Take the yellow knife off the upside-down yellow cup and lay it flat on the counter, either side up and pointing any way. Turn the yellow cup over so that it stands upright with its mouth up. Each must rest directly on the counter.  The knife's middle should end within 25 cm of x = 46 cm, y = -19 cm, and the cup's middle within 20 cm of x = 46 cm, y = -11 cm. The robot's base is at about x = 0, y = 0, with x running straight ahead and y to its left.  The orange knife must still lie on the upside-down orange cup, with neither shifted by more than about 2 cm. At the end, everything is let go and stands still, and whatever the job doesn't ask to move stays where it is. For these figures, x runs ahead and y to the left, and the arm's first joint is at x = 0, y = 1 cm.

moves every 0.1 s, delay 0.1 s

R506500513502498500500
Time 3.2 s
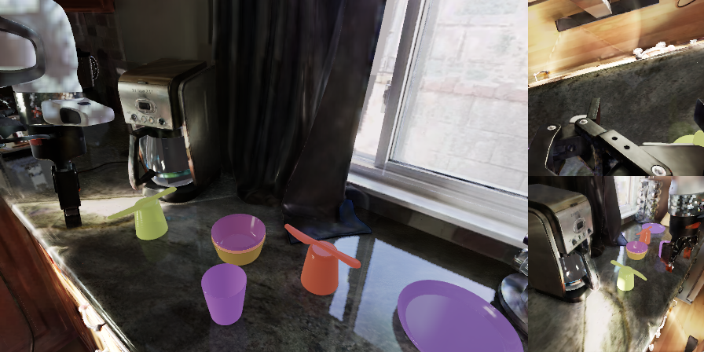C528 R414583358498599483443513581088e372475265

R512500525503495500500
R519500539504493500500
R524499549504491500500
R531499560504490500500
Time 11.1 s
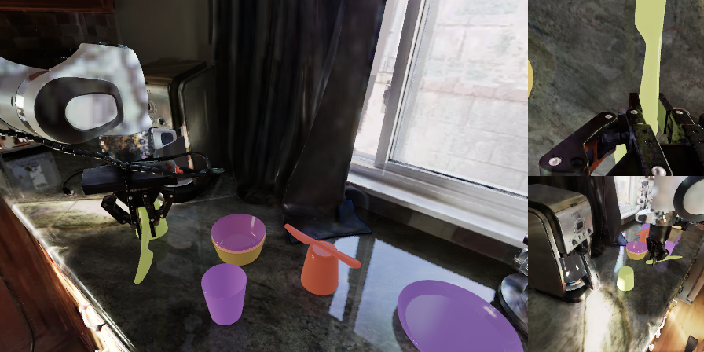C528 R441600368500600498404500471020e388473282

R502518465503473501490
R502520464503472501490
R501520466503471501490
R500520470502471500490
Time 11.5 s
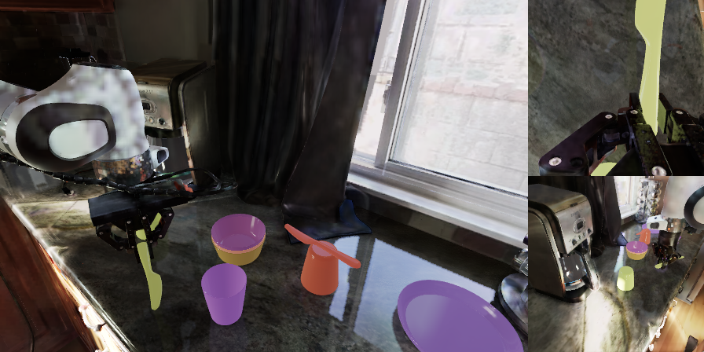C528 R442606357500600498414499448020e387473279

R499513481502479500490
R500513485502482499490
R502513489502484499490
R503513489502486499490
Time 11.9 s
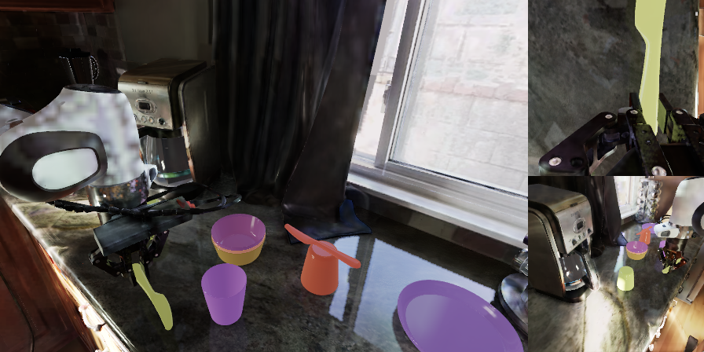C528 R441612350499600499427499432020e387473277

R504513491501489499490
R504513494501491499490
R504512497501493499490
R504512499500494499490
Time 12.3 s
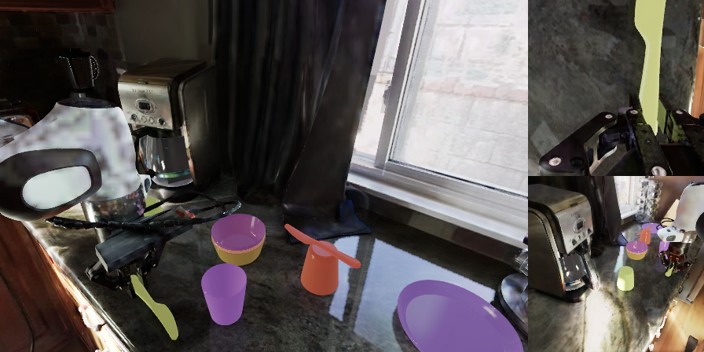C528 R441615347499600500432500426020e388473277

R505511500500495500490
R505511501500495500490
R506511502500496500490
R505510502500497499490
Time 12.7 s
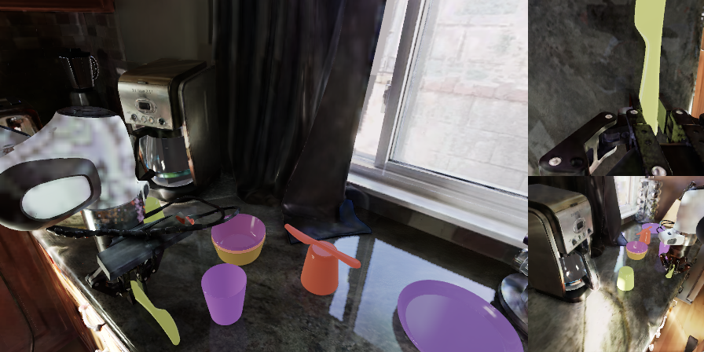C528 R441618346499600500434500425020e389473278

R505508503500497499490
R505505503500497499490
R505503503
R505502503
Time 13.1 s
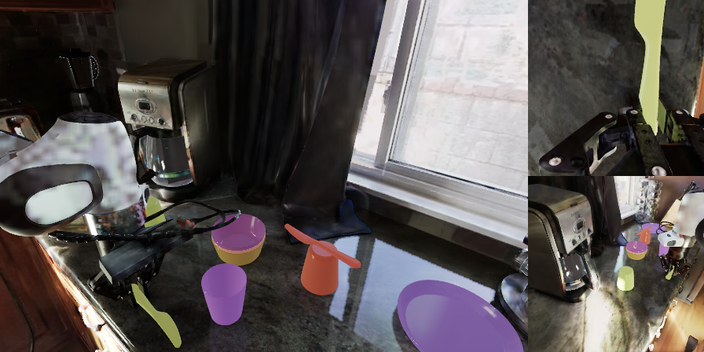C528 R441619346500600500435500424020e390473280

R505502503500498500526
R504502502500498500526
R504502502500498500526
R504501502500499500516
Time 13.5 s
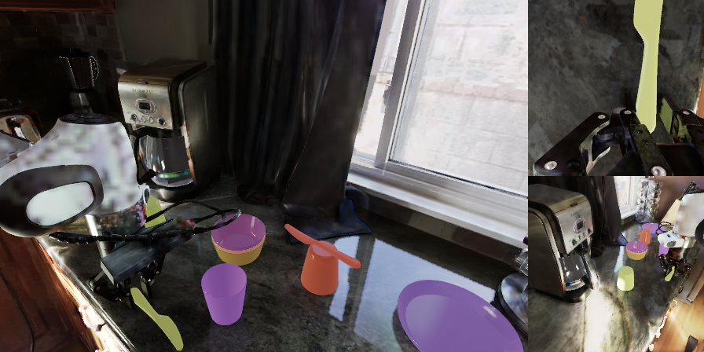C528 R441620346500600500436500423034e391473280

R503500501500499500507
R503499501
R502499500
hold
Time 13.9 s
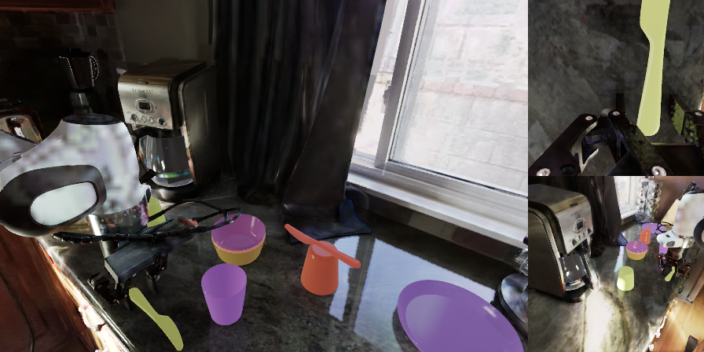C528 R442620347500600500437500423046e391473281

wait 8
R498492503501501502500
R498484507503502504500
R496475516506503507500
R494469524508503509500
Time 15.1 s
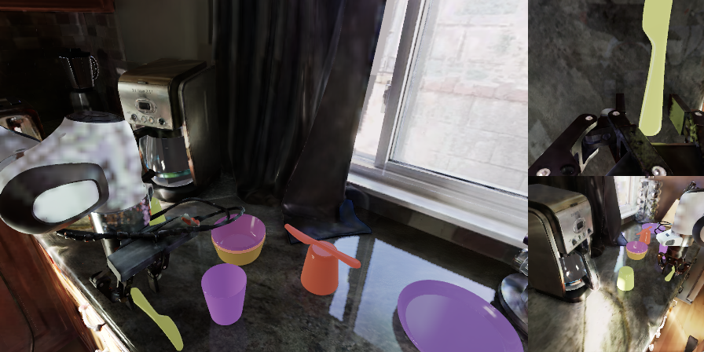C528 R443619347499600501436500423046e391473280

R489463537511504511520
R486460546512504513520
R483459557515505516532
R482459565516505518522
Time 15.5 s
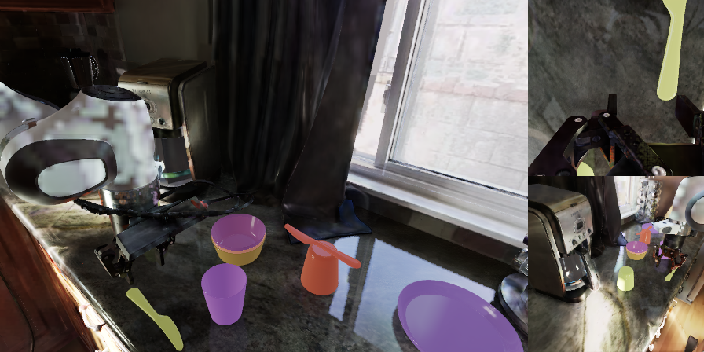C528 R442609357490599510433501426064e390473278

R482464569517505519519
R483469570517505519510
R485478565515505517507
R487484560513505516500
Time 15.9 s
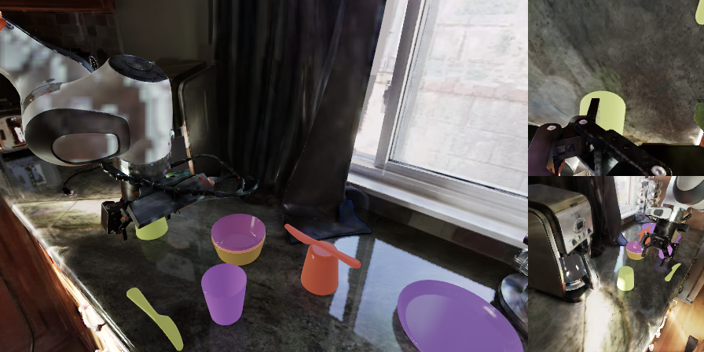C528 R438598375475593527429502429088e392473279

R488491553512504515500
R489494548512504514500
R492498534509503510500
R494499522506502507500
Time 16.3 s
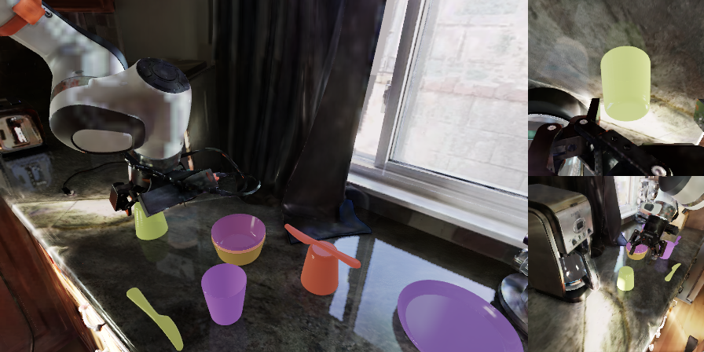C528 R436594388465585539426501433088e396474284

R495499514503501504500
R494498510502501503500
R494497509502501503500
R493498508502501503500
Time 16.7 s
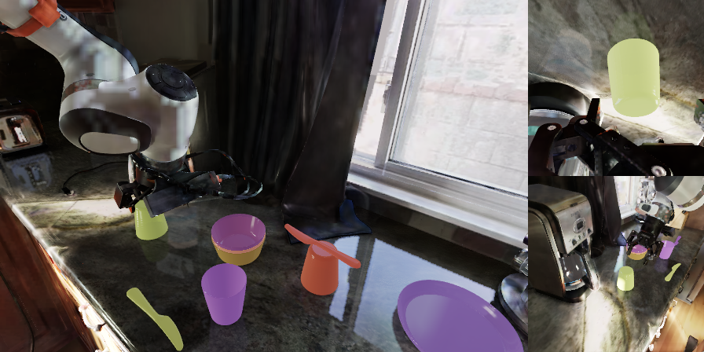C528 R436594391464583541426501433088e398474287

R495499507502500502500
R497500504
R499501502
hold
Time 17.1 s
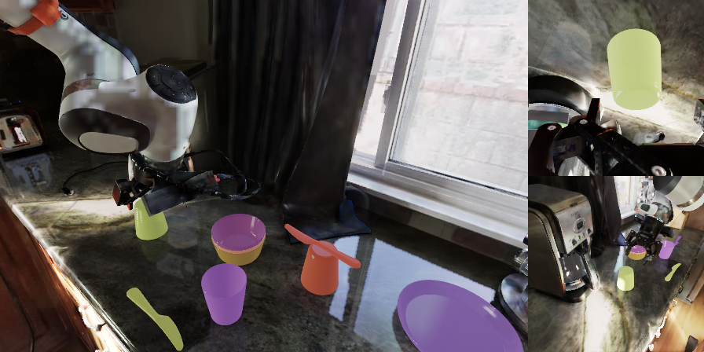C528 R434594392462582543425500433088e398474287

hold
hold
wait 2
R496507505
R493514510
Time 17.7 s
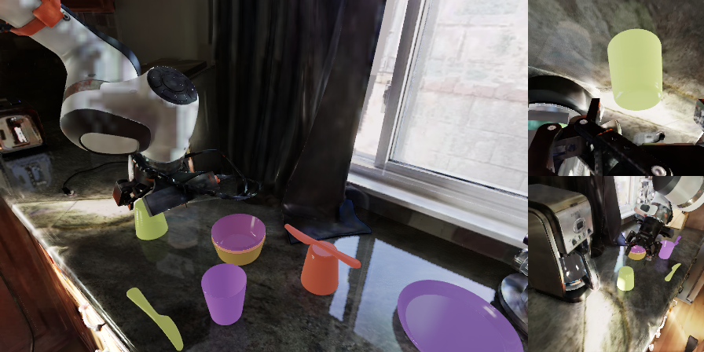C528 R434594393462582543425500433088e398474288

R490522514
R491527516
R492528516
R496521513
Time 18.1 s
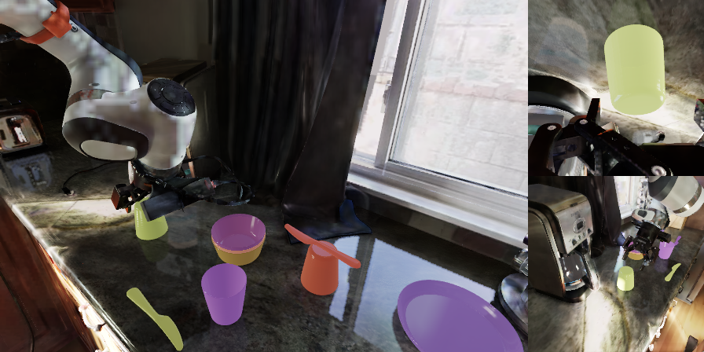C528 R431599396460581543426499433088e399475292

R497517511
R498514510
R498512509
R498512508
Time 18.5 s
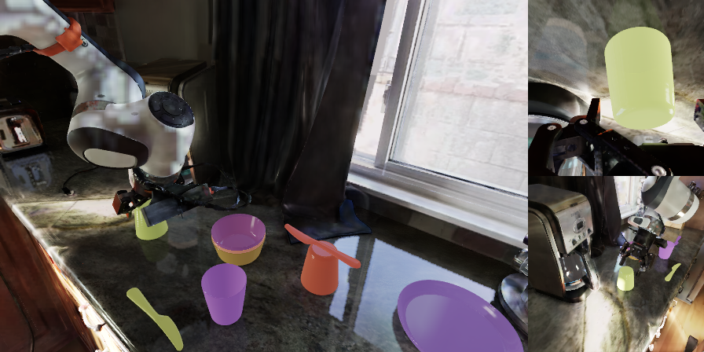C528 R429604398460581543426499433088e401477297

R498511507
R499509505
R499509505
R499509505
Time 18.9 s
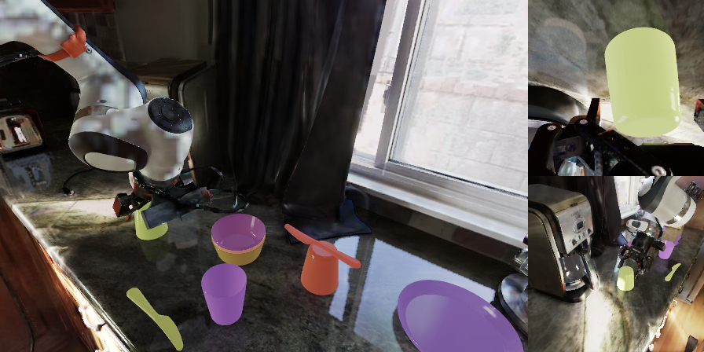C528 R428606400460581543426499433088e401477299

R499508505
R500507504
R501505504
R502503503
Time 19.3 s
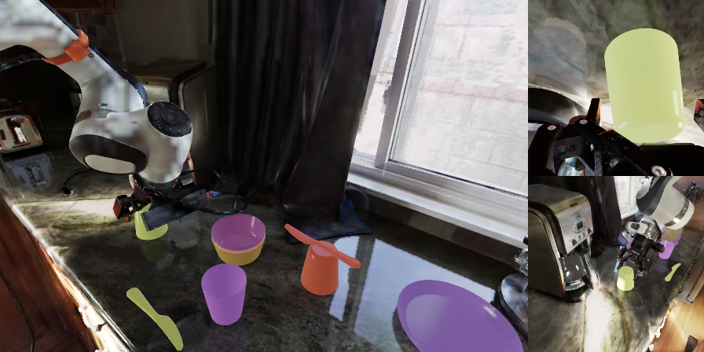C528 R427608400460581543426499433088e402478301

R502502502
R502502502500501498460
R501502502500501498460
R501502501500501498460
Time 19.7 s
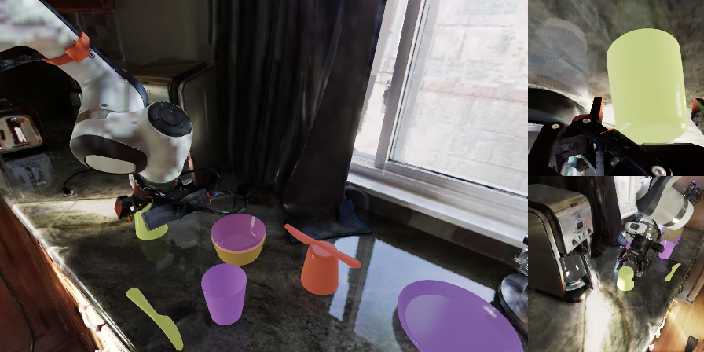C528 R428608401460581543426499433079e402478301

R500502500500501499460
R501501499499501500460
R501501498499501500460
R501501497499501500460
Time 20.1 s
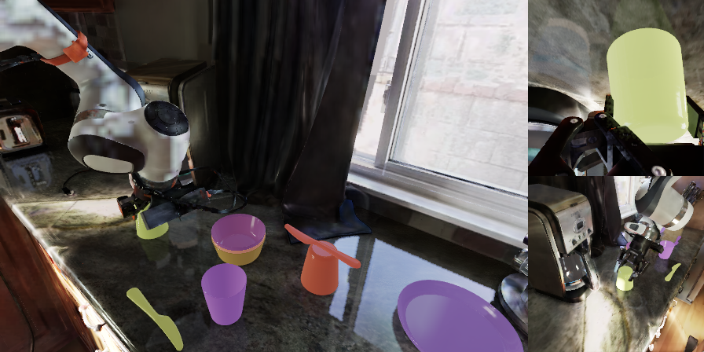C528 R428608402462582543426501433064e401478301

R501501497
R501501497
R501501497
R500501497
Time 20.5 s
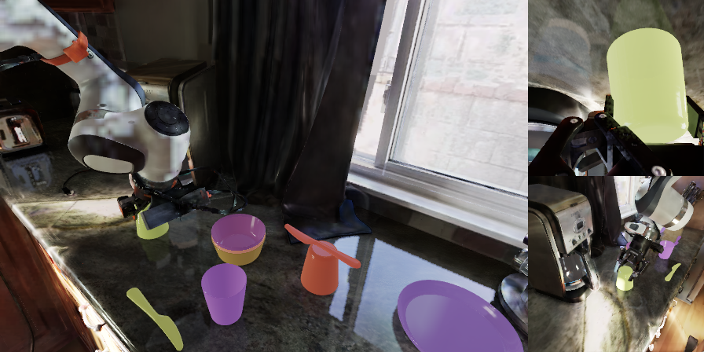C528 R428608402462582543425500434064e402478301

R500501497
R499501498
R499501498
R499501498
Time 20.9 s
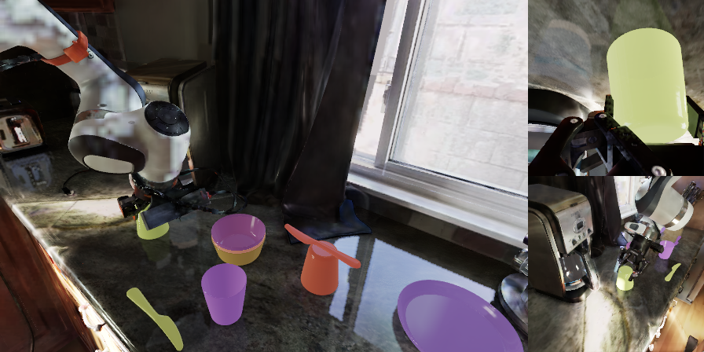C528 R428608402462582544425500434064e402478301

R499501498
R499501498
R499501498
R499501498
R499496497498498498490
R500491497496497497490
R500485496492495493490
R501480496490494490490
R501477498487493486490
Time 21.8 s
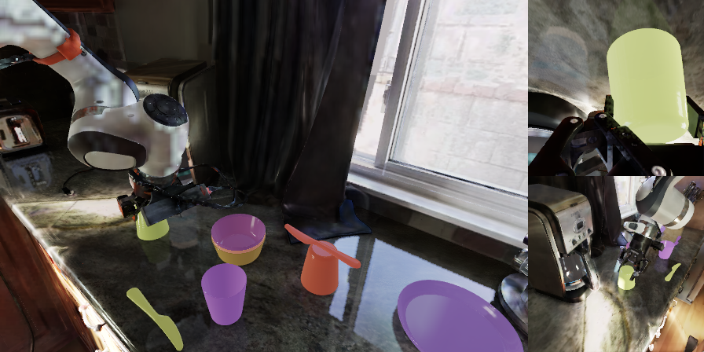C528 R429608400464586537427499432064e401477300

R501475500486492484490
R502476500486491483490
R502478498485491482490
R504482494485491482490
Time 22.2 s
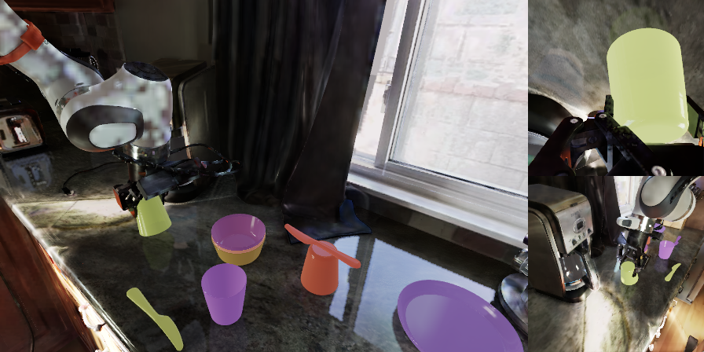C528 R430604398478595521433501425064e399476297

R505484492484491482490
R507486490484491482490
R509486489484491481490
R510488488485492480490
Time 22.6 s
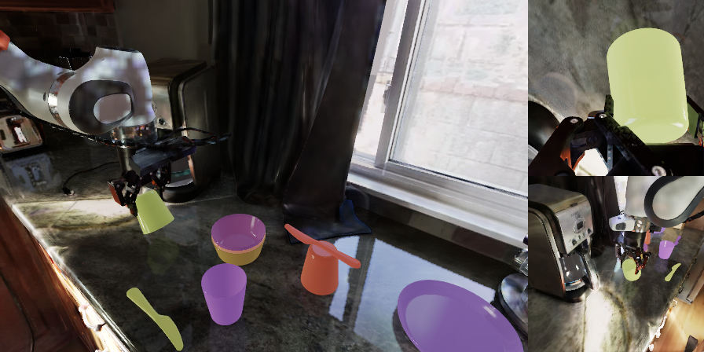C528 R431602395497600504442502418064e397476297

R511489487485492479490
R511491487486492478490
R512493487486492478490
R513495487487492477490
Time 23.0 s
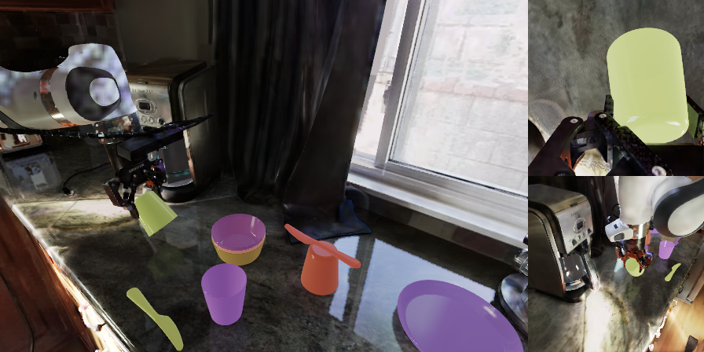C528 R434601391519598491451502413064e396476298

R514497488487492477490
R514500488488492476490
R514501488488493476490
R513503488489493475490
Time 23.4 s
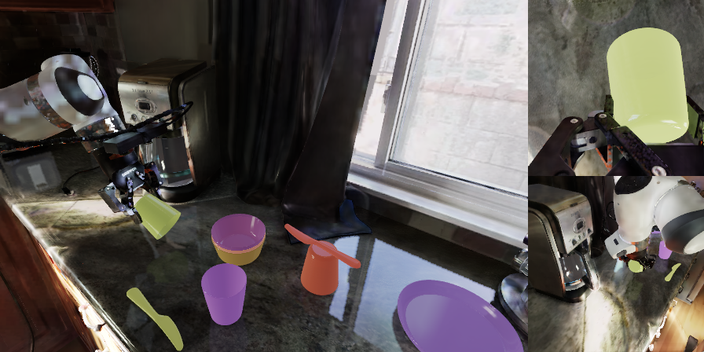C528 R436602387542589484461501408064e395477300

R513503488490493474490
R513504490491493474490
R512505491492492473490
R512507493493493474490
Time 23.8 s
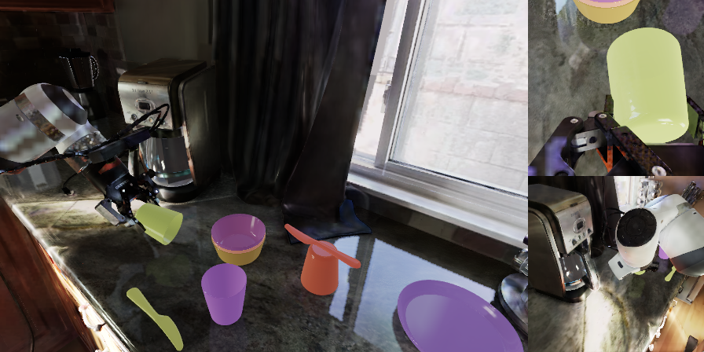C528 R439605384564575481471500404064e394478305

R511509494493493474490
R511510496495494477490
R510510499496496480490
R509505501498498485490
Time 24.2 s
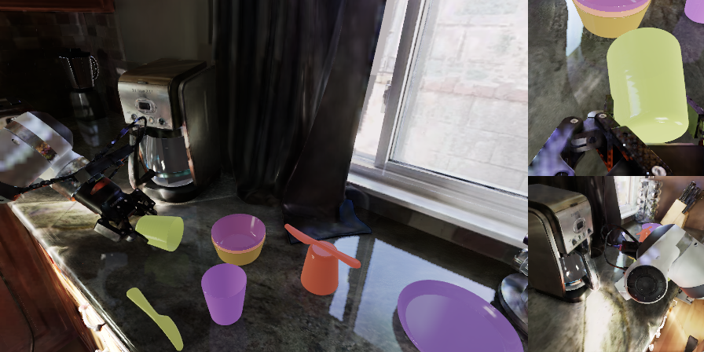C528 R440610381580558483480499402064e393482313

R508502503499499489490
R508499505500500492490
R508497506500501493490
R508497507501501494490
